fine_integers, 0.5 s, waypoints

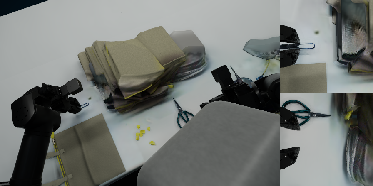R 224 -312 107, 26 0 -97, 0 -100 0, 40. L 480 227 59, -1 -25 -97, -100 3 0, 11. Camera 158 59 860, 31 -15 -94, -44 -90 0
22417,-31159,10655,31108,85,4138,3994,48043,22693,5885,20523,-21109,2647,1139

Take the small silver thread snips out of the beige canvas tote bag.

22399,-31156,10640,31107,86,4144,3954,33756,16948,6138,17280,-23556,2310,0
